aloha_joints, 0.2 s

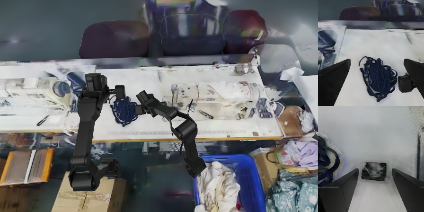R joints 37 113 67 -20 14 27, 374 15 16, 47 4 -88, 11 -99 1, 55. L joints 0 70 73 -45 -1 -1, 349 209 281, 74 1 -67, 2 -100 0, 86. Camera -118 -40 973, 47 1 -88, -2 -100 -2
[-0.006, 1.221, 1.273, -0.785, -0.016, -0.021, 1.00, 0.639, 1.975, 1.172, -0.341, 0.248, 0.475, 0.64]

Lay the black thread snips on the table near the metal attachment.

[-0.006, 1.221, 1.273, -0.785, -0.016, -0.021, 1.00, 0.649, 1.838, 1.112, -0.374, 0.220, 0.422, 0.73]
